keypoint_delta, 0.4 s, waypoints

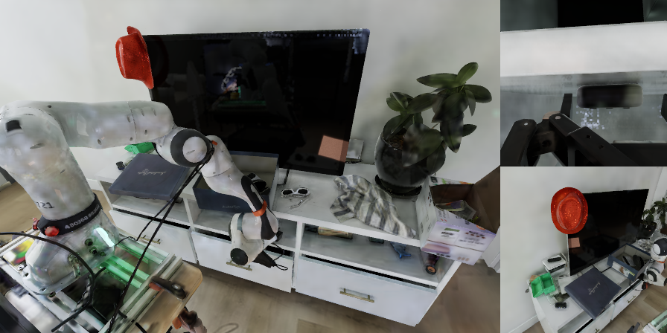R 49 889 801, 37 46 81, -90 -3 43, 83. Camera 906, -3 56 83, 100 5 0

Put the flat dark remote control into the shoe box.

R503500501502504499492504500
